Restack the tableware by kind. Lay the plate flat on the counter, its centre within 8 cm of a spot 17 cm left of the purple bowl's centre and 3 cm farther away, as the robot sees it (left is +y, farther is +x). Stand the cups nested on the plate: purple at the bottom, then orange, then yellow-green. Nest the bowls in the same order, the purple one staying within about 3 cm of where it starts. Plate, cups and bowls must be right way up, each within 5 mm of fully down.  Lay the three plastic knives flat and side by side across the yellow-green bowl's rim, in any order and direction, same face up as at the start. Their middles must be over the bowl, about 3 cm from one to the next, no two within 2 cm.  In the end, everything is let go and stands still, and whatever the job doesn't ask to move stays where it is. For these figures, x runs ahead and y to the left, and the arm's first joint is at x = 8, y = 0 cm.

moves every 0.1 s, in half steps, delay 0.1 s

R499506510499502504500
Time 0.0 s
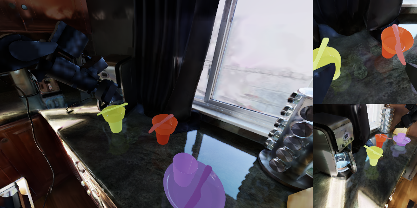C528 R463550357549565559578499437086

R493524540495504512500
R481548577491508519500
R467570608487514523500
R446584621484516523500
R430590621482518519500
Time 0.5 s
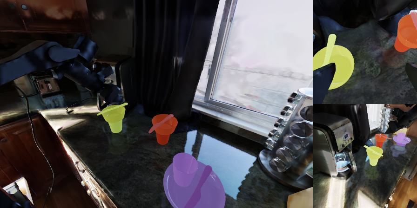C528 R458561373543575550573503432086

R421584607484516512500
R427568583487512505500
R453542549492508500500
R480518519
R496500504
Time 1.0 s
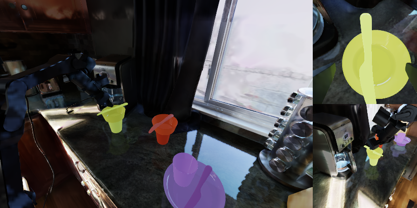C528 R441578394543583536566498425086

hold
hold
hold
hold
R503508503500500500460
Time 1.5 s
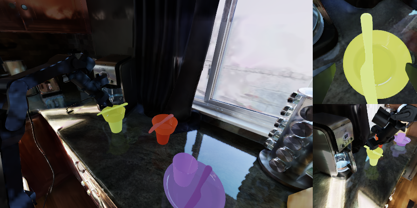C528 R441578394543583535566498425086

R506516508501500499460
R508522510500502500460
R508520510500500500479
R508518510
R509520511
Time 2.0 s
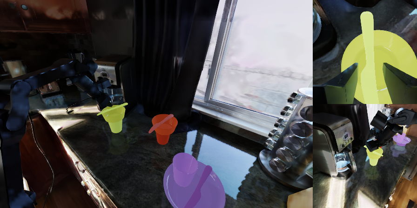C528 R443582396544583535565498424030

R509520511
R512524511
R513524512
R509516508
R504508504
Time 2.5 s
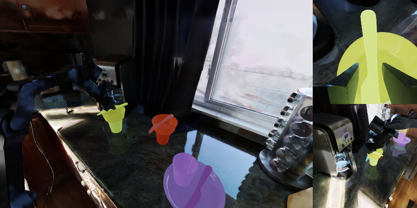C528 R446587398544583536565498424028

R501506501
R500504503501502499494
R499502501500502500494
hold
hold
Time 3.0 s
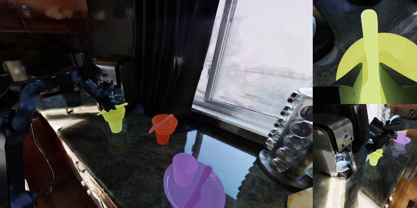C528 R446588399544582535565498424021

hold
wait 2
R501500499500500500487
R500500500500500500487
R500500500500500500493
R500498500500500500495
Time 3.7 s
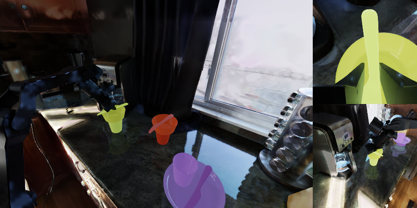C528 R446588399544583535565498424014

R500500500500500500495
R500500500500500500495
R501494499500500500504
R500488500
R502492491500490500500
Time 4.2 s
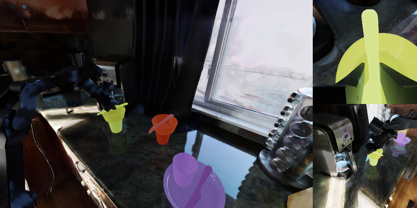C528 R446587399544582535565498424014

R505498486500480500500
R505502488499484499500
R504500490500486497500
R502500486500484500500
R504500487500484500500
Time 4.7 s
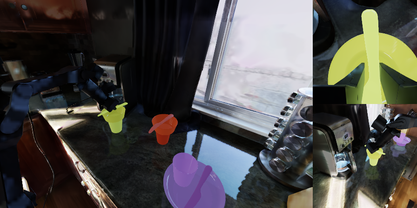C528 R447587396540582540573498432014

R503504494500492500500
R500508500
R500508500
hold
R500500500500500500514
